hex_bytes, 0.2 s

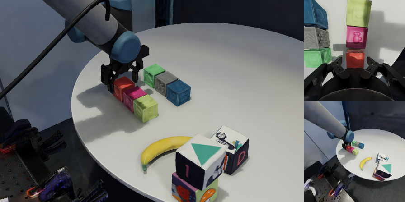R -92 678 948, 0 100 0, -77 0 -64, 85. Camera 719, 0 62 79, 100 0 0

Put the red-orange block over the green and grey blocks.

7FA7FC8118008008000C1
